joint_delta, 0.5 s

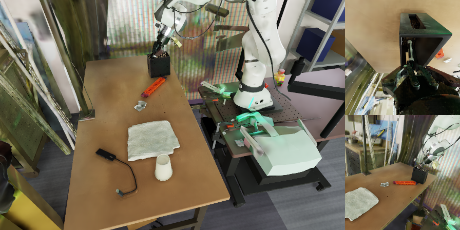R joints 8 19 -49 -126 74 141 -104, 508 -349 125, 55 8 -83, -15 99 0, 17. Camera 599 866 764, -13 -72 -69, -98 18 0

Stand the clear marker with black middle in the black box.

R500494499496504501495515
